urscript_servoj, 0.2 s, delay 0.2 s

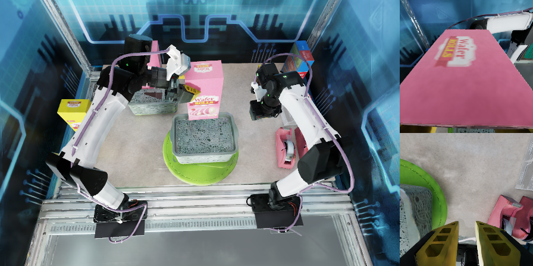R joints 12 87 86 -78 0 3, 290 -245 198, 16 4 -99, 16 -99 -1, 22. L joints -28 90 106 -47 55 29, 277 2 416, 4 -95 -31, -100 -2 -6, 61. Camera -173 33 931, 48 -5 -87, -7 -100 2
servoj([0.2021, 1.5251, 1.4949, -1.3660, 0.0002, 0.0499]) # right
rq_move(194) # right
servoj([-0.4819, 1.5761, 1.8426, -0.8148, 0.9675, 0.5147]) # left
rq_move(88) # left

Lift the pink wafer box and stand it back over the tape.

servoj([0.6135, 1.6377, 1.7377, -1.4139, 0.0513, 0.2452]) # right
rq_move(255) # right
servoj([-0.3082, 1.1206, 1.5420, -0.8646, 0.7827, 0.3316]) # left
rq_move(118) # left
